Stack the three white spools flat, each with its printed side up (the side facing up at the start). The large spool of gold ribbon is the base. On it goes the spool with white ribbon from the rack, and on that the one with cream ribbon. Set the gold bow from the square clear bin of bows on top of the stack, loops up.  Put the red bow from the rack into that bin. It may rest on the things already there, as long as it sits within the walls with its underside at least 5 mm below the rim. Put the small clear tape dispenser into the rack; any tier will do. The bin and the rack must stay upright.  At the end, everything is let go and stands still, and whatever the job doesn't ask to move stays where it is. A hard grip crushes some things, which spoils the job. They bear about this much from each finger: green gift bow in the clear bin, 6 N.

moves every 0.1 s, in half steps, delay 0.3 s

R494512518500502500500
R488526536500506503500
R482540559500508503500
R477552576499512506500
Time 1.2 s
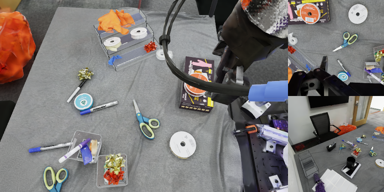C562 R530574305496599516473514405087e651502275

R475556586499512506500
R473558587502510506500
R473556587502510506500
R474556584504508505500
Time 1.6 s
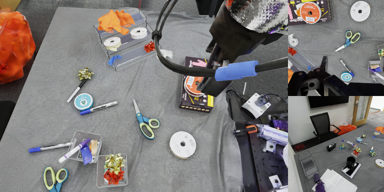C562 R527580313495599514468512406087e647501276

R475554586502508506500
R475554586502508506500
R476554587502508506500
R475554586504508505500
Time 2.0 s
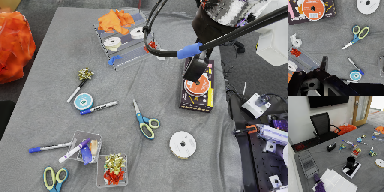C562 R523588324494599514461511408087e640500279

R473554587504508505500
R471552587503508503500
R470550590501508504500
R468548589501508504500
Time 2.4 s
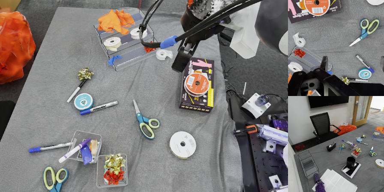C562 R521597335492599514455509411087e633500282

R465550589501508504500
R465550586499508506500
R464550585499510506500
R462550586498510507500
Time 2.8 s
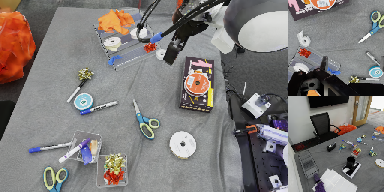C562 R518605347491598516451509414087e624501285

R462552586498510507500
R462552586498510507500
R463552587499508506500
R463552587501508507500
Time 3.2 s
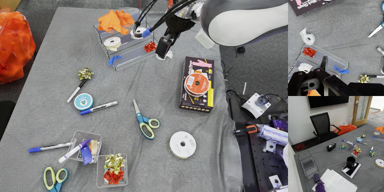C562 R514612358490598515445508417087e615503290

R462552589501508507500
R462552589501510507500
R463552590499510506500
R463552590499510506500
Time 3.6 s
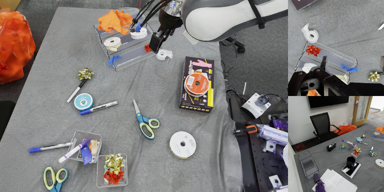C562 R511620369489598516440506420087e605507295

R463552590499510506500
R462554592501508507500
R460554590501508507500
R460554590499508508500
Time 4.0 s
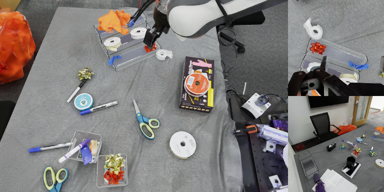C562 R507628380488598516435504424087e596512301

R459554588499510508500
R459554588499510508500
R458554587499508508500
R458556587499508508500
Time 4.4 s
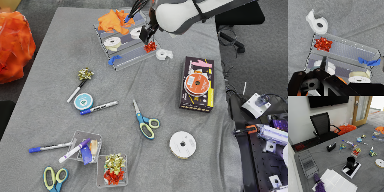C562 R504636392487598516431503428087e589520308

R456556588499508508500
R456556588499510508500
R456556588499510508500
R458554584499508508500
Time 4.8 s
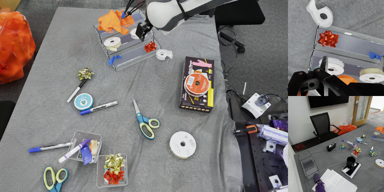C562 R501644403486598517427501432087e583529315

R464540563498506507500
R468534555498506507500
R471528547497506505500
R473524543497506505500
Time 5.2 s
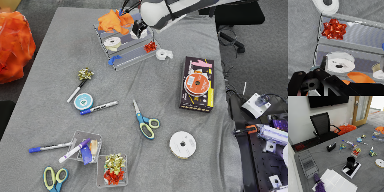C562 R497652415484597518424499436087e579539322

R477522538495506504500
R480516527495506504500
R482514522495506504500
R484512518495506504500
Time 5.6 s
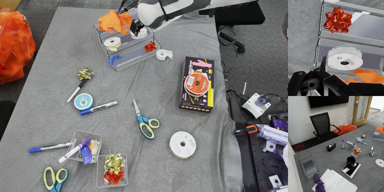C562 R495656421483597519422499437087e577546325

R487510519495504504500
R487510519495504504500
R488512517495504504500
R488512517495506504500
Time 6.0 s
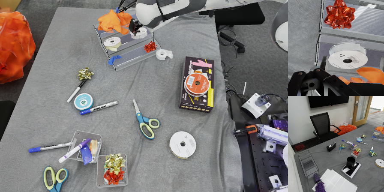C562 R493658424482596520421498438087e576550328

R490510513494504502500
R491506508494504502500
R491502505494504502500
R491500502495504504500
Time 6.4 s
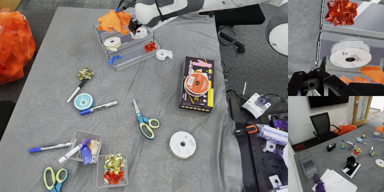C562 R493659426482596520421498439087e576553329

R493500501
R494500499
hold
hold
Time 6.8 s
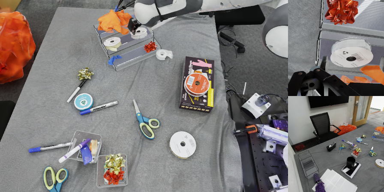C562 R492659427482596519420497440087e576554330

hold
hold
hold
hold
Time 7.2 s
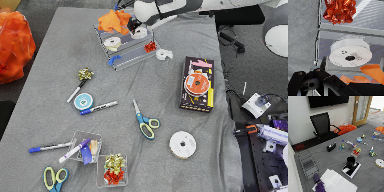C562 R492659427481597518420495440087e576555330

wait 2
R501504502
R501510504
R499512506
R498516507502500499500
R498518510
R496516508
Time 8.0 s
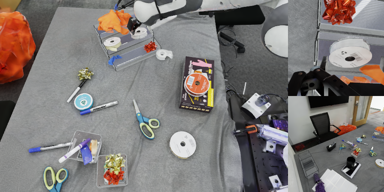C562 R492660427481597518420495441087e576556330

R496516511
R495516512
R496512511
R496512511
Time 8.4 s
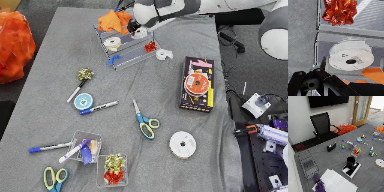C562 R491663427481597518420495441087e575558331

R495514509
R496510508
R495512509
R495514509
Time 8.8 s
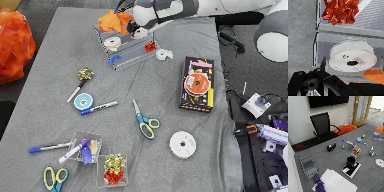C562 R491665428481597518420495441087e575561332

R495512509
R495514509
R495516509
R496512508
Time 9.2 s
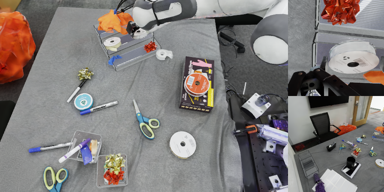C562 R490667429481597518420495441087e575563332

R495508507
R497504505
R498500504
hold
